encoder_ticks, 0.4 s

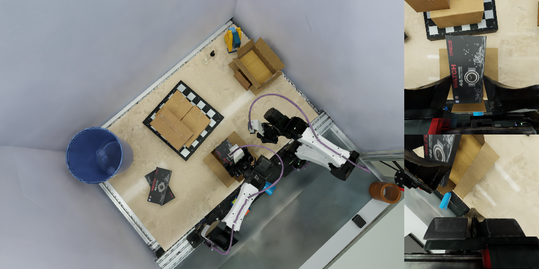R joints 11 60 52 -66 -28 -23, 155 -202 154, 14 51 -85, 65 -69 -31, 0. L joints -76 105 85 -58 -44 -71, 182 -37 140, 71 2 -70, 1 -100 -2, 80. Camera 276 84 1353, 8 -7 -99, -66 -75 0
2176,2730,2643,1297,1726,1781,0,1180,3241,3012,1392,1542,1236,80

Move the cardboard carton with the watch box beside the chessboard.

2176,2730,2643,1297,1726,1781,0,1179,3258,2955,1475,1593,1236,70
